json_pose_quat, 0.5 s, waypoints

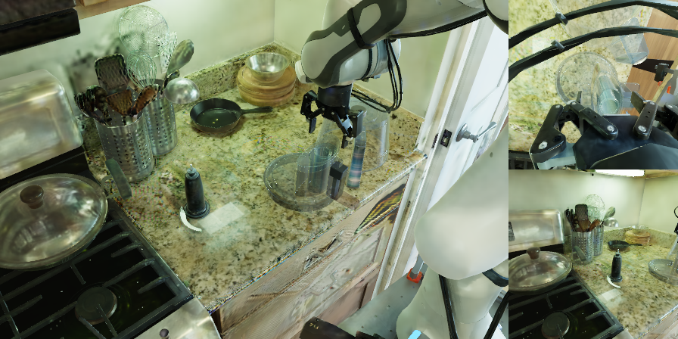R 426 -112 154, 0 0 -100, -97 -23 0, 88. Camera -137 531 797, 60 -45 -66, -60 -80 0
{"arm": {"position": [0.426, -0.112, 0.154], "rotation": [0.001, -0.784, 0.621, 0.002], "gripper": 0.088}}

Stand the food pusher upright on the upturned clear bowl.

{"arm": {"position": [0.421, -0.110, 0.130], "rotation": [0.001, -0.770, 0.638, 0.001]}}
